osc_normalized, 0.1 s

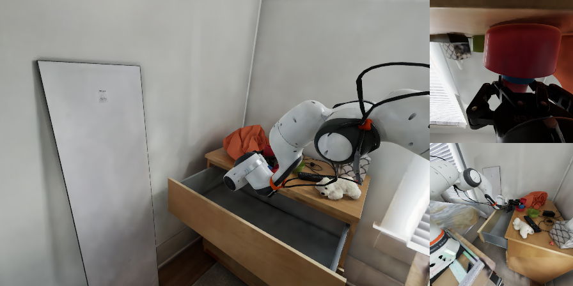R 733 -263 103, 18 -98 11, 98 18 -1, 69. Camera 160 602 504, 71 -61 -35, -63 -78 7

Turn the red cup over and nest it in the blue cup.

[0.000, -0.003, -0.001, 0.000, 0.000, 0.000, -1.00]
